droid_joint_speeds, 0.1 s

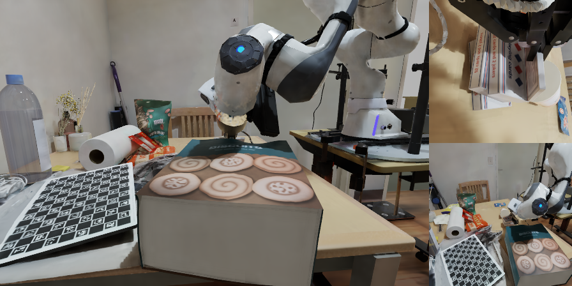R joints 46 53 -19 -85 -26 98 52, 556 145 92, -11 -81 -57, -9 -57 82, 6. Camera 694 808 230, -14 -97 -21, -99 14 -1

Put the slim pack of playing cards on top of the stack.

[0.00, 0.00, 0.00, 0.00, 0.00, 0.00, 0.00, 1.00]
